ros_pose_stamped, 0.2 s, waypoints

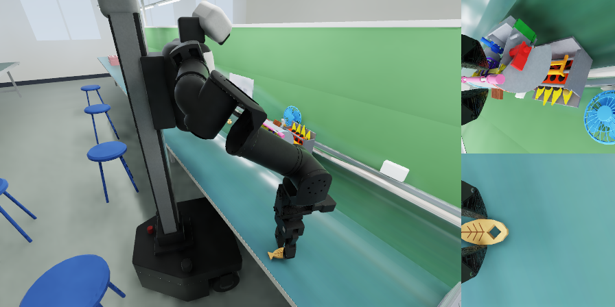R 201 -571 14, -1 -1 -100, -5 -100 1, 33. L 328 159 214, 73 -59 -35, 47 6 88, 23. Camera -78 -940 647, 23 83 -51, 96 -27 0
right_pose: {position: {x: 0.2013, y: -0.5709, z: 0.0137}, orientation: {x: 1.000, y: -0.027, z: -0.003, w: 0.005}}
right_gripper: {position: 0.0330}
left_pose: {position: {x: 0.3285, y: 0.1590, z: 0.2137}, orientation: {x: 0.668, y: 0.477, z: 0.149, w: 0.551}}
left_gripper: {position: 0.0229}

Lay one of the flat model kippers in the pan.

right_pose: {position: {x: 0.2033, y: -0.5695, z: 0.0284}, orientation: {x: 1.000, y: -0.027, z: -0.001, w: 0.003}}
right_gripper: {position: 0.0216}
left_pose: {position: {x: 0.3284, y: 0.1588, z: 0.2137}, orientation: {x: 0.668, y: 0.477, z: 0.150, w: 0.551}}
left_gripper: {position: 0.0222}
